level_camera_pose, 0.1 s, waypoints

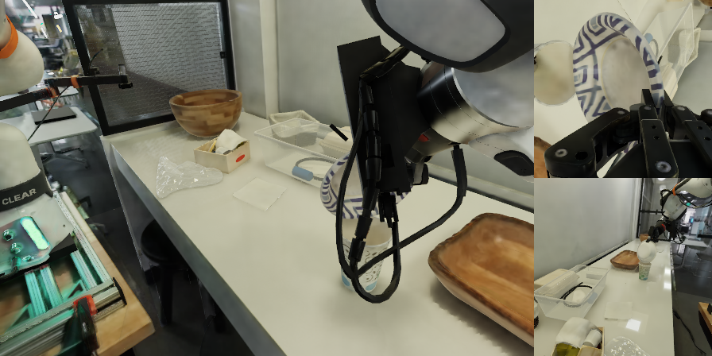R 144 170 405, -12 59 80, -7 -81 59, 10. Camera 428, -3 46 89, 100 6 0
R536542351488559580493419559010

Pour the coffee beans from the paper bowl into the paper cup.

R534539360487573567488431572010
